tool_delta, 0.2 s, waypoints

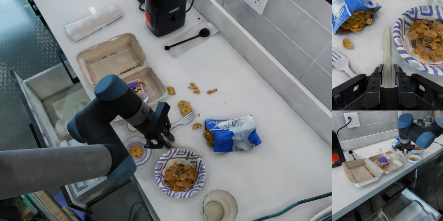R 7 791 296, 53 82 -20, -36 1 -93, 19. Camera 815, 0 89 46, 100 0 0

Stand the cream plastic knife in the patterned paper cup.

R501499498500501500481
